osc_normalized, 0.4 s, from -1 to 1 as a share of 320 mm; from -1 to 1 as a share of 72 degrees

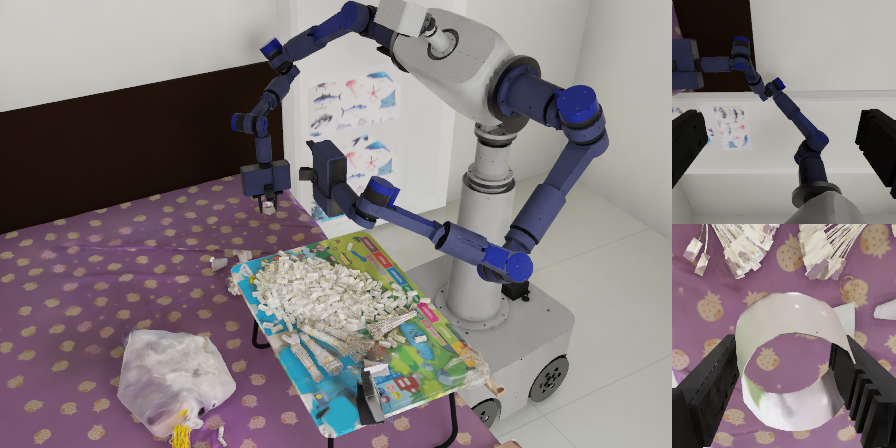R 380 -408 206, 2 6 -100, 97 -26 0, 39. L 496 44 630, -18 -98 0, -1 0 100, 65. Camera 1279 1296 1452, -46 -68 -56, -83 56 0

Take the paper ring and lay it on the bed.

[-0.012, -0.043, -0.009, -0.030, 0.001, -0.003, 1.00, 0.000, 0.000, 0.000, 0.000, 0.000, 0.000, -0.61]
